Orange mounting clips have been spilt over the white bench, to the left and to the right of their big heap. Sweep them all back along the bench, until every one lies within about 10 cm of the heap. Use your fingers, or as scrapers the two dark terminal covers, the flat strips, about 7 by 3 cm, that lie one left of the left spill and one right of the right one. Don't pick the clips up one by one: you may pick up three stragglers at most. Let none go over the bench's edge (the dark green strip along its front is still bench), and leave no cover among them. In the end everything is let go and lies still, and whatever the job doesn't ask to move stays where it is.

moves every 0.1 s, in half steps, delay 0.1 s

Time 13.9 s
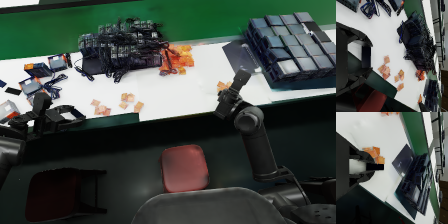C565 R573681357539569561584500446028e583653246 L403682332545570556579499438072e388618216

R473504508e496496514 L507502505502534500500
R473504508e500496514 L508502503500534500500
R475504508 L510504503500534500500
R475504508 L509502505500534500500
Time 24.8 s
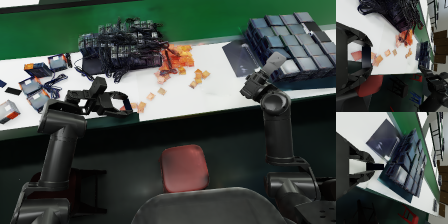C565 R604673366550570552571500430027e589648256 L458677340572563528540496408072e417641236

L429500443500500512500e485510449
L456500465499498508500e490506468
L484500486e496502487
L497502495
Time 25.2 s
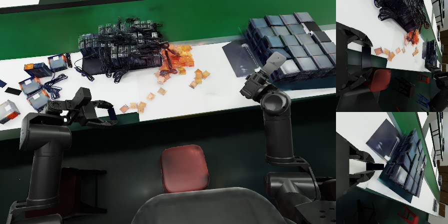C565 R604673366550570552571500430027e589648256 L443677328566570528540499408072e413644225

hold
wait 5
L502508502
L505514505
L509520505
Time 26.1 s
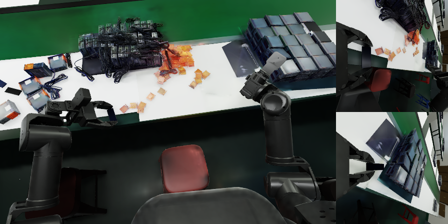C565 R604673366550570552571501430027e589648256 L443677327566570529540499409072e413644225

L511520508500498500500
L511518508500496500500
L511518508500496500500
L512516504
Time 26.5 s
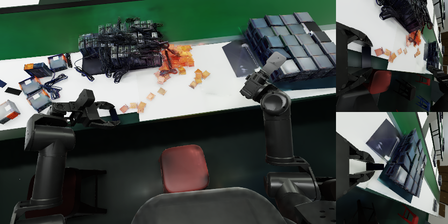C565 R604673366550570552571501430027e589648256 L444681329565570530542500409072e415645225

L510512501
L516508504
L525504508500498500500
L531504511
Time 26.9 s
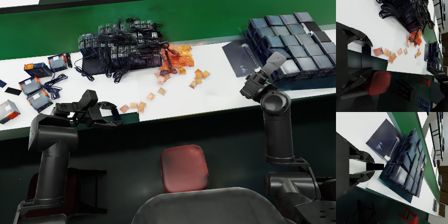C565 R604673366550570552571501430027e589648256 L446683330564570531544500410072e416645226

L533504509498498500500
L531504509
L533504509
L531504511500498500500
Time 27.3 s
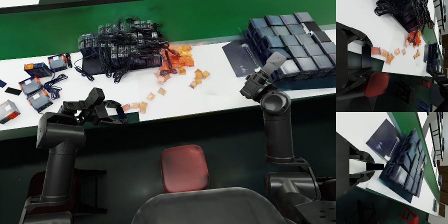C565 R604673366550570552571501430027e589648256 L451683332564570532545499411072e419646227

L500500500500500500500
L500500500500500500500
L487504504
L506502503
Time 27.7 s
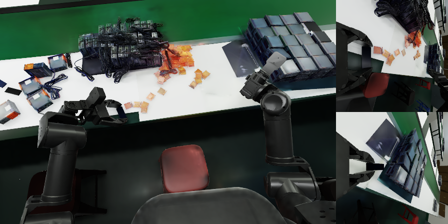C565 R604673366550570552571501430027e589648256 L451683333563570533546500411072e419647228

L504502501
L504502501
L504502501500494498500
L504504501500488498500
L514506502498492498500
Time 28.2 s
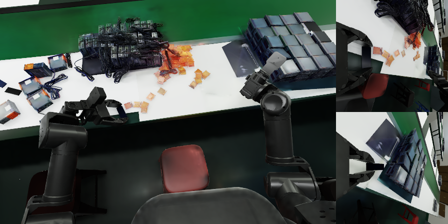C565 R604673366550570552571501430027e589648256 L451683333562570535549500413072e420647227

L525506506
L529504508500498500500
L531504509
L500500500500500500500
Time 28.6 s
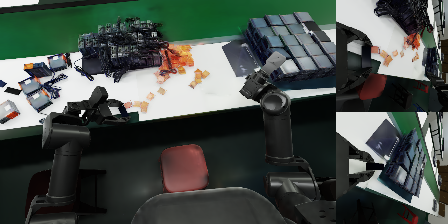C565 R604673366550570552571501430027e589648256 L454683335561570537552500415072e421648227

L500500500500500500500
L496506499
L499504496
L496502497
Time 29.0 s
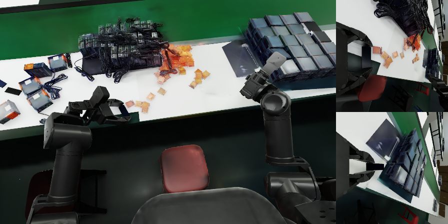C565 R604673366550570552571501430027e589648256 L454683335561570538553500415072e422648227

hold
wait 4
L512502502
L521502505498498500500
L531502507
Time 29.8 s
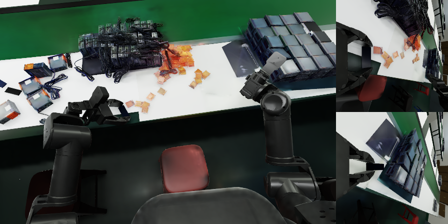C565 R604673366550570552571501430027e589648256 L454683335561570538553500415072e422648227

L535502507
L533500507
L533500509500498500500
L533500511
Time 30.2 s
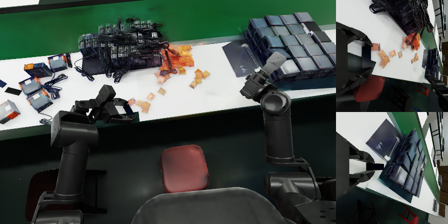C565 R604673366550569552571501430027e589648256 L459683337560570538554499416072e425649229

L533502511500498500500
L531502512500496500500
L531500512
L533500511500498500500
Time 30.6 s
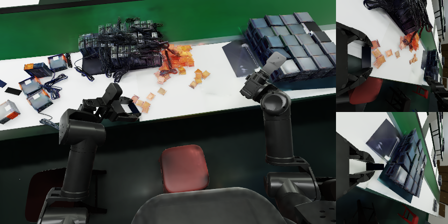C565 R604673366550570552571501430027e589648256 L464683339559570540556499417072e428650231

L531500512500496500500
L531502512e503496510
L531502512500496500500e500494512
L527502512
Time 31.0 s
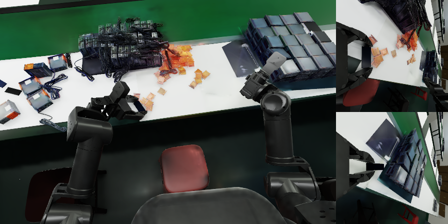C565 R604673366550569552571501430027e589648256 L471683342559569542559499419072e431650233

L529500512500496500500
L531502512500496500500
L531502512500496500500
L528502514498494500500
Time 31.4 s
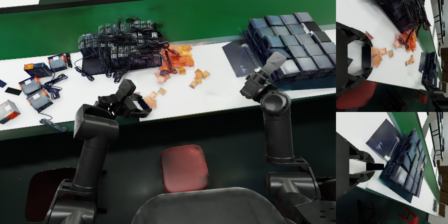C565 R604673366550569552571501430027e589648256 L476683344557569544561500421072e433650235

L528502514498494500500e504494517
L528500514500494500500e500492516
L525500512500494502500
L526502514500494502500
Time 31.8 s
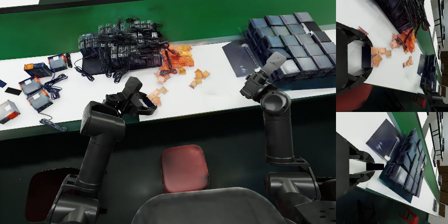C565 R604673366550569552571501430027e589648256 L480683347555569546565499424072e435649238

L530502514500494500500
L528502514500492500500
L528500514498490500500e508494515
L528502514498490500500e506492517
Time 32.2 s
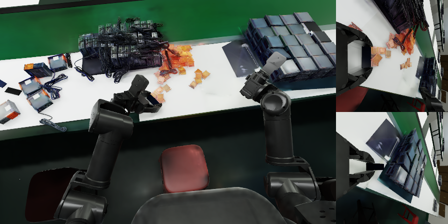C565 R604673366550569552571501430027e589648256 L485683350553569549569500427072e440650240

L522500515500490502500
L526500516500488500500
L528502516500488500500
L526502516500484500500e522496513
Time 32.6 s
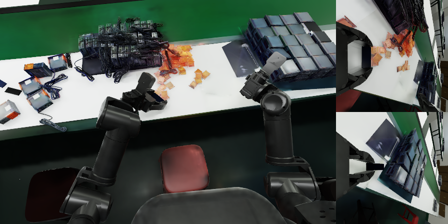C565 R604673366550569552571501430027e589648256 L490683353548570553575499434072e444649243

L524502518498482500500e520494513
L522500515498482502500
L526500516498478500500
L524502518500474500500
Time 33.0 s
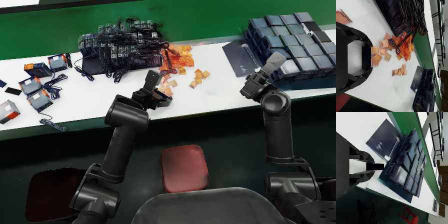C565 R604673366550569552571501430027e589648256 L494683357540570559583500444072e450648245

L521500519500472500500
L518500519498470500500
L518500519498468500500
L512500512500482502500
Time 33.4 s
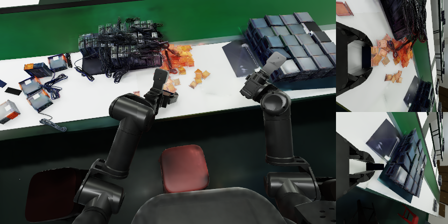C565 R604673366550569552571501430027e589648256 L499683362525570567594498467072e453646249

L510502514500494502500
L512500518500494500500e495482521
L510502514
L506502513
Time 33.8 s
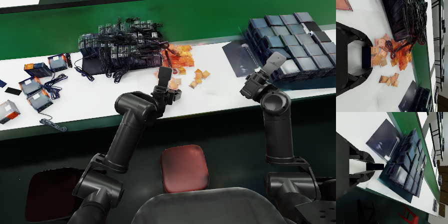C565 R604673366550569552571501430027e589648256 L502683365520570569596498474072e452643252

L508500515
L508502515e484478524
L505502509e479480521
L494496501
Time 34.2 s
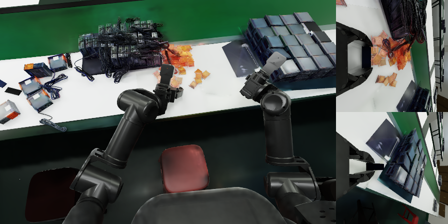C565 R604673366550569552571501430027e589648256 L503683368520569569597497474072e451640256

L495492493
L497482492
L497474490e475492506
L497470492e471488508
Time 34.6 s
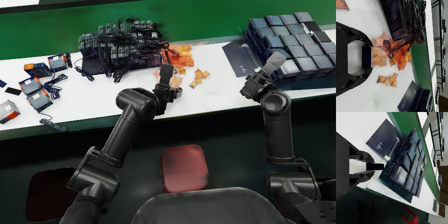C565 R604673366550569552571501430027e589648256 L503681366520570568596498474072e449640256

L492468497
L503476496
L502488500
L500494502
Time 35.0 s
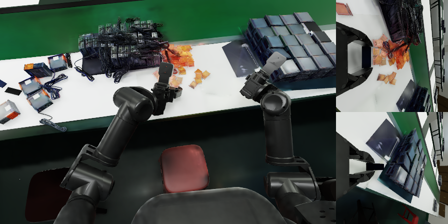C565 R604673366550569552571501430027e589648256 L502677365520570569596499474072e445639257

L500496502
L500496502
L500496502
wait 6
Le500500500
L495500505502502498500e494498499
L490502513e486496500
L481504518505504497500e480494501
L479504521505508495500e472494500
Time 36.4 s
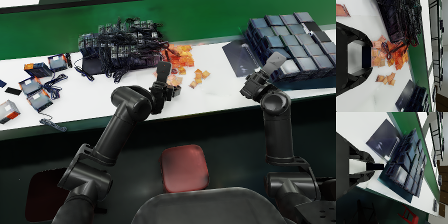C565 R604673366550569552571501430027e589648256 L501677367522568570596497472072e443638257

L468506524507510495500e466490499
L466502527509512495500e462488501
L458502526508514497500e460486500
L454498524508518497500e458484500
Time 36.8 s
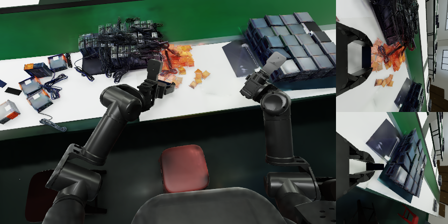C565 R604673366550569552571501430027e589648256 L495677372532563571593495463072e436636257

L448496521508520497500e452482497
L443496514508522499500e450480495
L441496506508524501500e451478493
L438496497508526503500e449476491
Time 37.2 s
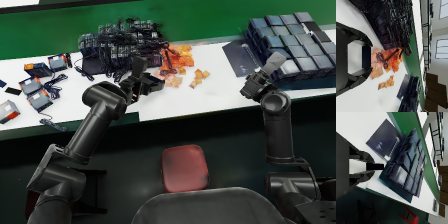C565 R604673366550569552571501430027e589648256 L485675375545558568585495448072e426632256

L433498488505528505500e451476489
L432500478503530507500e453474489
L430502470501530508500e453474487
L429504461499530510500e458474486
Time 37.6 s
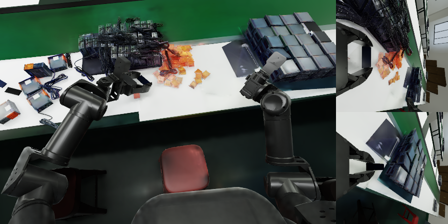C565 R604673366550569552571501430027e589648256 L472674371558557558571499430072e416627254

L430506455496528512500e460476484
L431508450494526511500e464476485
L435510448492524511500e468478485
L436510450492522511500e472480486
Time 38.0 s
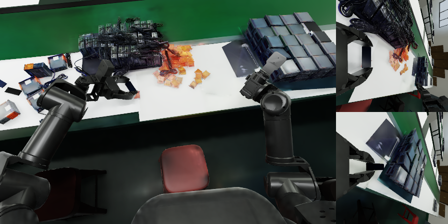C565 R604673366550569552571501430027e589648256 L458675361565563543554501416072e408622251

L446508456493520509500e477482489
L455508463493514507500e481486489
L466506471495510505500e487490492
L480504483497506504500e493496495
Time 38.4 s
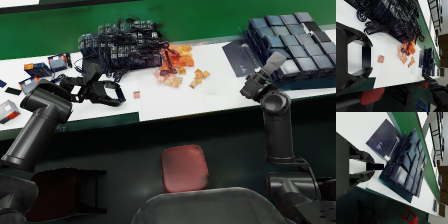C565 R604673366550569552571501430027e589648256 L448676352566569531543500410072e403619248

L491504495e498498498
L500502498
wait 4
L508508501500496500500
L518512505500492500500
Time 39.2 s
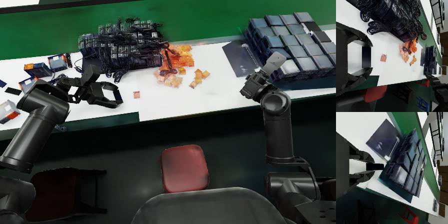C565 R604673366550569552571501430028e589648256 L446676351565570530542500409072e402618248

L524516501498490500500
L526514502500490500500
L528514502500492498500
L528514502498492498500
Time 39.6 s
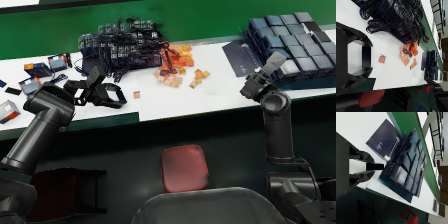C565 R604673366550569552571501430028e589648256 L450679352562570535549500413072e403620247

L528514502500490500500
L530512502500490500500
L522512501
L512508502
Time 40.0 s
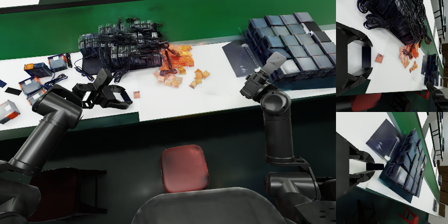C565 R604673366550569552571501430028e589648256 L454682353560570539555500416072e404622246

L513506508500504498500
L520504513500508500500
L524500516500508500500
L524500516500506500500
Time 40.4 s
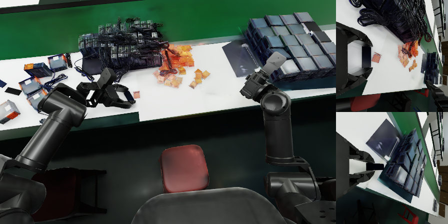C565 R604673366550569552571501430028e589648256 L458683354561570537552499415072e407623249

L524500514500506500500
L526500514
L524500514500504500500
L524500514
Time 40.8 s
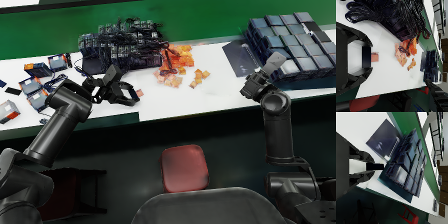C565 R604673366550569552571501430028e589648256 L463683357563570534549499413072e411623253

L524500514
L526500514
L524500514
L524500514
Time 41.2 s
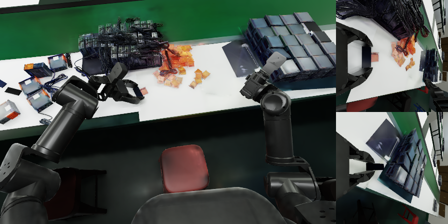C565 R604673366550569552571501430028e589648256 L468683360563570534548499412072e414623256

L524500514
L524500514
L524500514502498500500
L524500514502496500500
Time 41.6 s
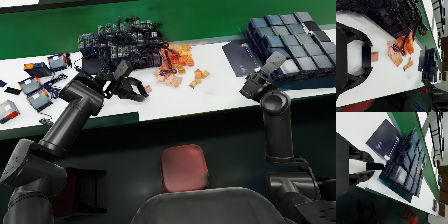C565 R604673366550569552571501430028e589648256 L472683362563570534548499412072e418623259

L527500512500494500500
L529500512498494500500
L527500512500492500500
L527500512500490500500
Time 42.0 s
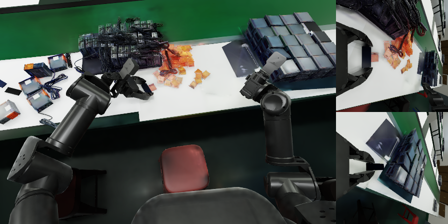C565 R604673366550569552571501430028e589648256 L478683365561570537552500415072e421623261

L527500510498488500500
L531500511500486498500
L529500512500484498500
L529502510498486498500
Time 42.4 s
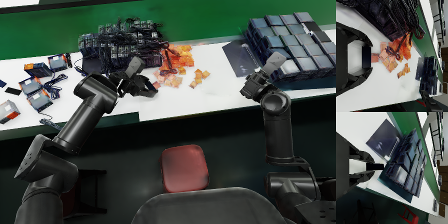C565 R604673366550569552571501430028e589648256 L481683368557570543560500420072e424624262

L529500512500494498500
L525502512
L513502510
L515500510500502500500
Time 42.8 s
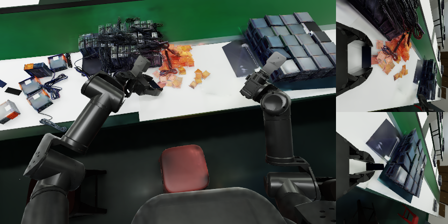C565 R604673366550569552571501430028e589648256 L487683371555570546564499424072e429625263

L515500510
L512500512500504502500
L509500507
L502496500
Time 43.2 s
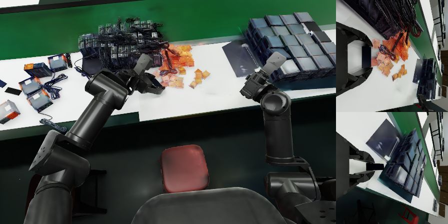C565 R604673366550569552571501430028e589648256 L489683373556570545563499422072e432624265

L497490495
L493482493
L491478493
L493474493
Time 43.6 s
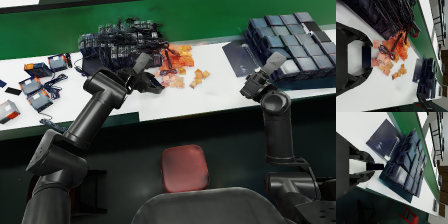C565 R604673366550569552571501430028e589648256 L488681372556570544563499422072e430623265

L493474493e474488496
L497482495e482488499
L496492499
hold
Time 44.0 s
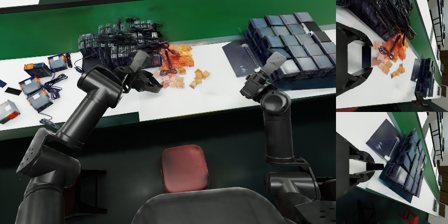C565 R604673366550569552571501430028e589648256 L487676371556570545563499422072e426622264

hold
hold
L488500502500498498500e495504495
L447500504501496492500e480510483
L389504502502494486500e459518464
